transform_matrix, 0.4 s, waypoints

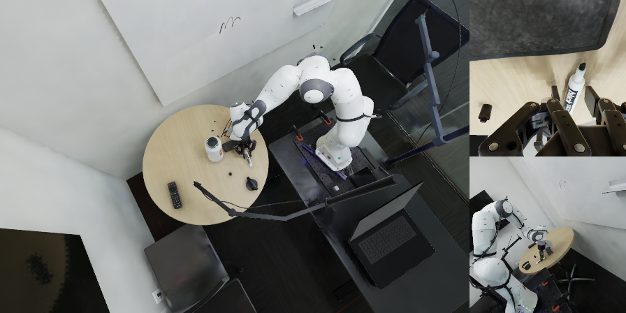R 431 -205 18, 12 57 -81, -98 19 -1, 37. Camera 715 140 1384, -15 -26 -95, -86 50 0
matrix: -0.150 -0.981 0.122 0.431 -0.799 0.193 0.570 -0.205 -0.583 -0.011 -0.813 0.018; gripper: 0.037

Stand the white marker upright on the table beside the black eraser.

matrix: -0.160 -0.981 0.111 0.427 -0.801 0.195 0.566 -0.206 -0.577 0.001 -0.817 0.018; gripper: 0.000
